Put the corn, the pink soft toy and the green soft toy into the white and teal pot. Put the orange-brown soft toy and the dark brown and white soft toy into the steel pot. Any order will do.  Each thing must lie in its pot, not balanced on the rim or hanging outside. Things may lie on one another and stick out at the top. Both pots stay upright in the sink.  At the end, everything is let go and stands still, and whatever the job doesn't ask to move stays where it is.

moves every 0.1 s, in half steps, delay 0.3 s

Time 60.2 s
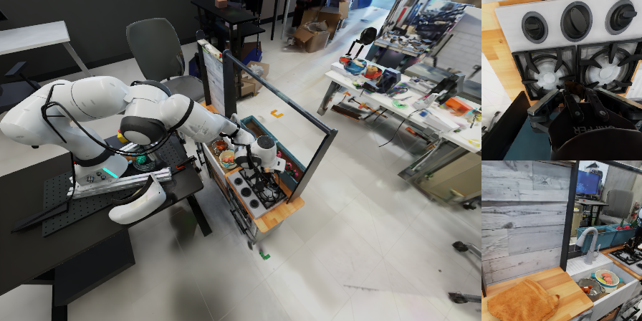C553 R532711373512599506454500589031e424584363

R496474499
R491450498
R461420525
R428394549
R387406589499502507490
R354426613497504510490
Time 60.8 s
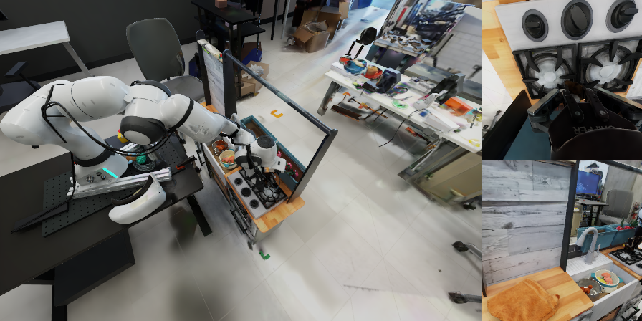C553 R533709373514599506454500589031e424582364

R334450625495504512490
R325466623494504511490
R327472611492506509490
R333472603494506508490
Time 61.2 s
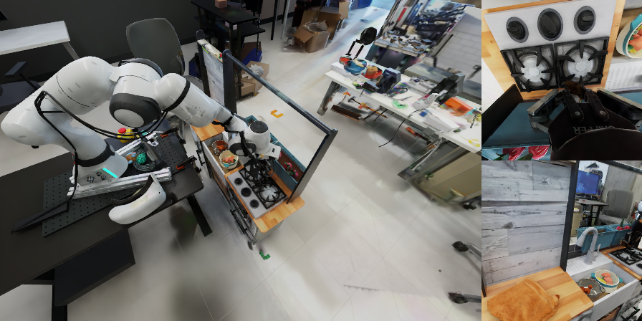C553 R524700388513599508455499589031e422568369

R340470599492508506490
R344468597492508506490
R349470598492508506490
R350472599492508506490
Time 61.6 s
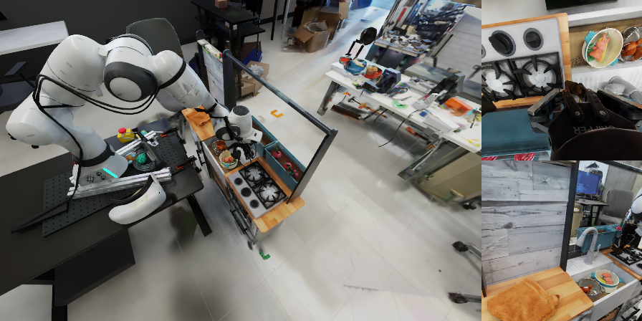C553 R501700414510599507457498590031e417556383

R356482599493508505490
R359490598493508505490
R372518591495508503490
R383540585495508503490
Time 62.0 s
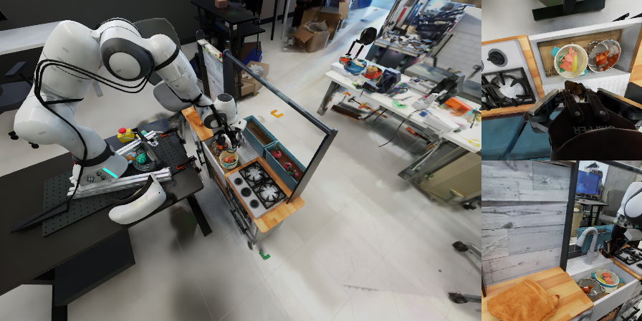C553 R483700433507600505459499591031e411550394

R418560552497506503490
R452576523499506502490
R485560496499506502490
R507536482497506500490
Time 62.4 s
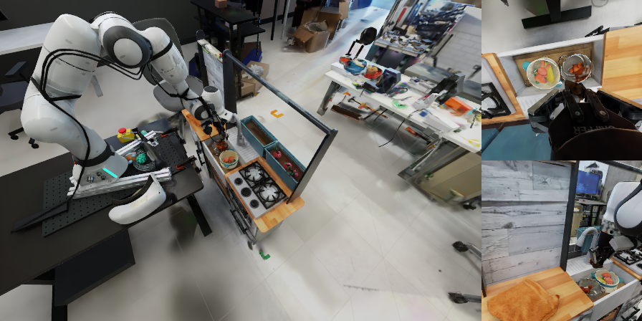C553 R463704452505600503460499591031e405550407

R515512482498506499490
R512496486
R506492489
R502492488
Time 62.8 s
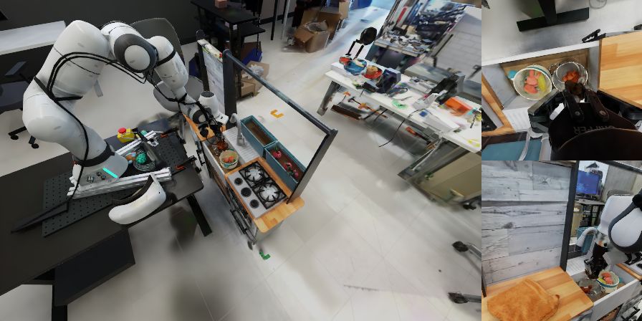C553 R458713454504600502460500592031e405556412

R502492488
R499492492
R497492495
R495492496
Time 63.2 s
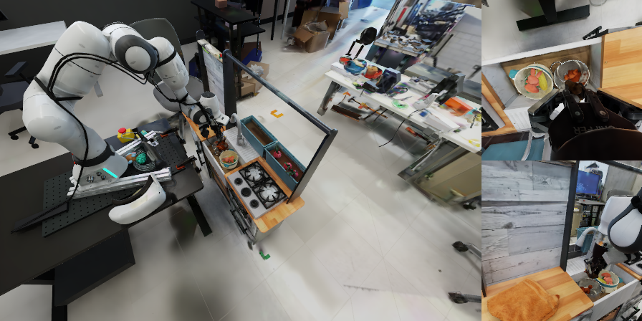C553 R460713454505600502462500592031e405557412

R495494496
R494494495
R494494495
R494496495
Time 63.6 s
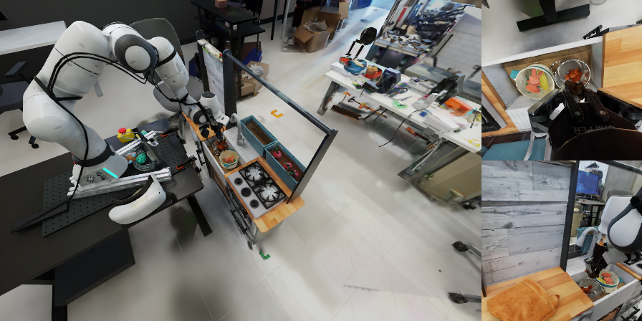C553 R460713453505600502463500593031e405557412

R497498497
hold
hold
hold
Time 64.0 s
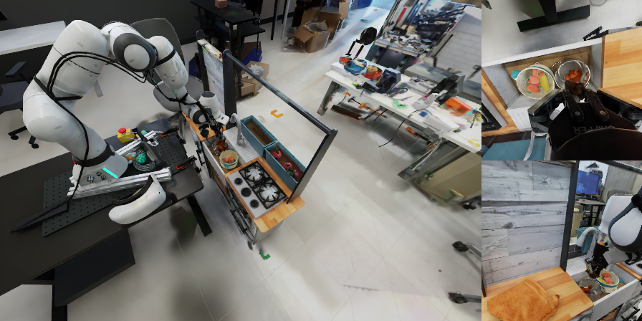C553 R459713453505600502462500593031e404556412

hold
R502530501
R502558501
R503588503
R508610506
R514606512
R518594515
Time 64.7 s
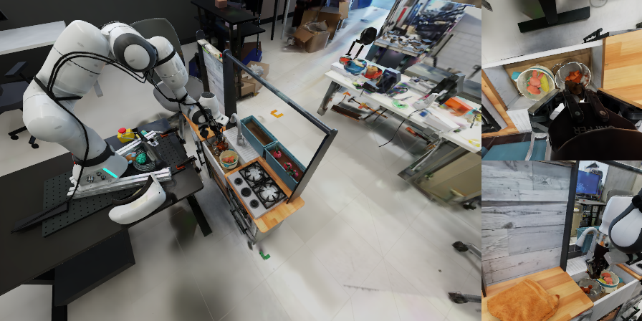C553 R458714452504600501462500593031e405557413

R520576517
R522562518
R520546517
R517534514
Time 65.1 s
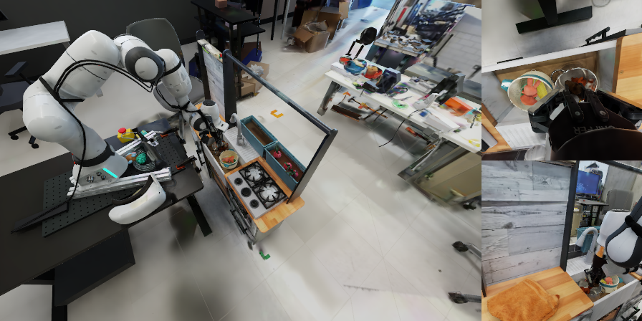C553 R457726451503600501462501593030e407566414

R515526513503500497520
R514522512503500497520
R512520510503500497520
R511522509501500498513
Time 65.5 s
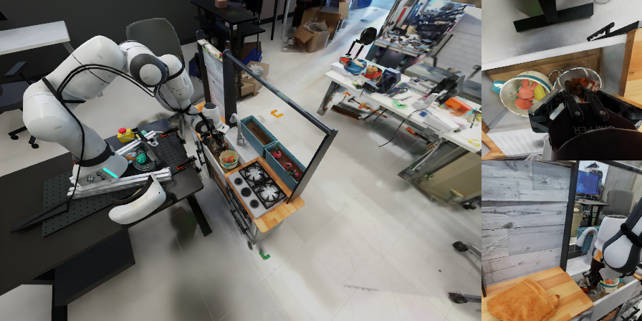C553 R458730452504600501462501593030e408571415

R508520506
R506516505
R505510504
R503502503
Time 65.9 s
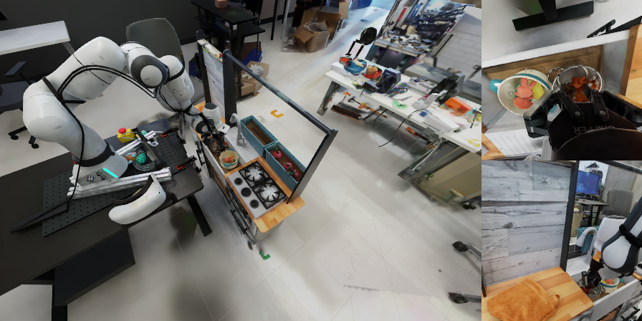C553 R459731453504600501462500593050e408572415

hold
R500496500
R497496500
R496496499
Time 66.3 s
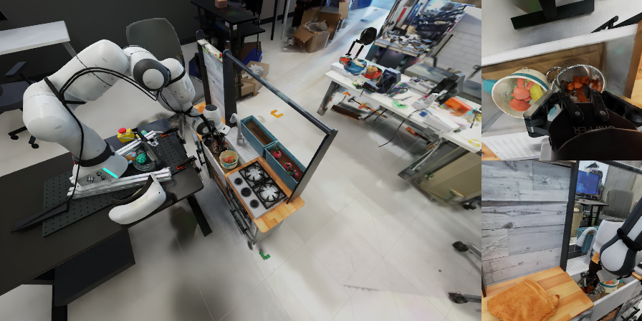C553 R460733453504600502462500592049e408574415

R496496499
R496496499
R496496499
R496496499
R497496497
R497474497
R495452496
R493410496500500500540
R489376494500500500540
R485346490499500502537
R477332486497500503528
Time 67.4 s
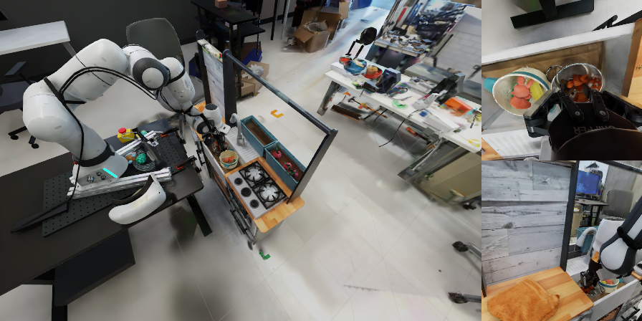C553 R460731454505600502462500592051e408572415

R473346480496500505519
R469368477496500505510
R469414477496500505500
R473454480496500505500
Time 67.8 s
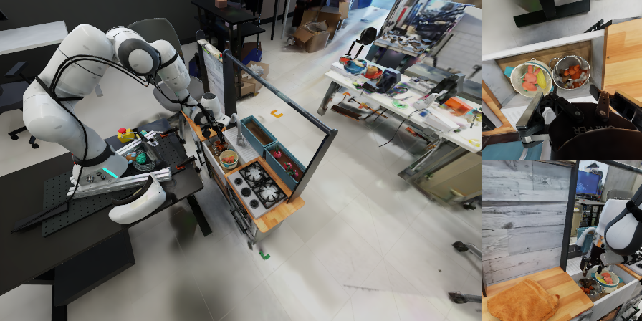C553 R462713456507600504462499592084e405558413

R478482482496500505500
R483494486496500505500
R488496490
R492494491
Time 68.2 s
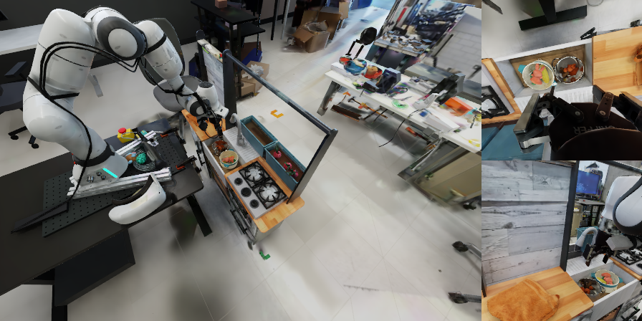C553 R460700454507600503462499593089e400546410

R495492493
R498492496
R500492497
R500496497
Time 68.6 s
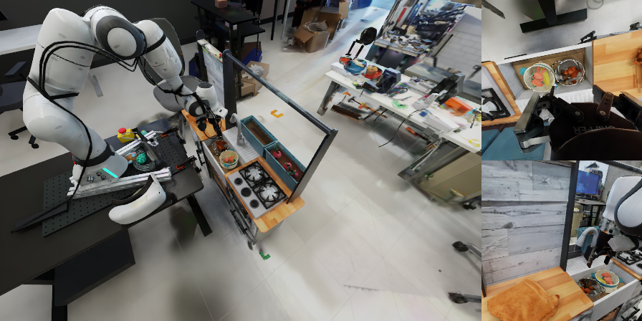C553 R458700453506600502462500593089e400545410

hold
hold
hold
hold
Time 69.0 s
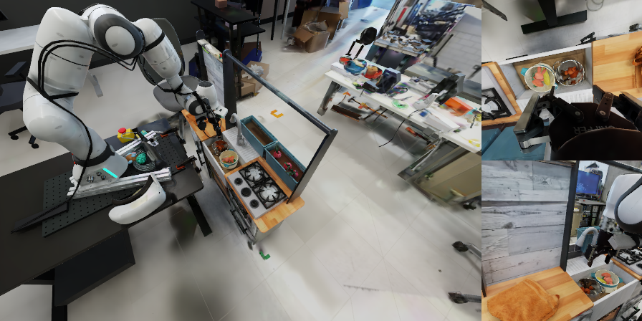C553 R458699453505600502462500593089e400544409

hold
hold
hold
hold
